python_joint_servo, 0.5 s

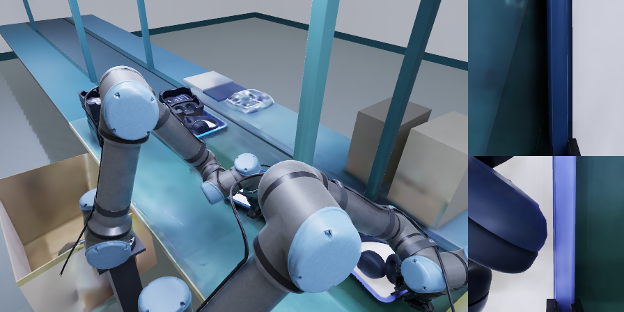R joints -114 -126 -89 -63 112 -16, 574 -499 40, 6 37 -93, -15 -91 -38, 11. L joints -105 -108 -127 -16 100 -121, 492 -6 43, 35 12 -93, 88 29 37, 11. Camera -140 -644 905, 51 65 -56, 79 -62 0
right.servo_j([-1.986, -2.202, -1.545, -1.100, 1.950, -0.286])
right.gripper.move(0.011)
left.servo_j([-1.833, -1.889, -2.225, -0.278, 1.748, -2.116])
left.gripper.move(0.011)

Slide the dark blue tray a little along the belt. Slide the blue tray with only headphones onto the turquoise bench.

right.gripper.move(0.000)
left.servo_j([-1.851, -1.839, -2.303, -0.247, 1.745, -2.107])
left.gripper.move(0.000)
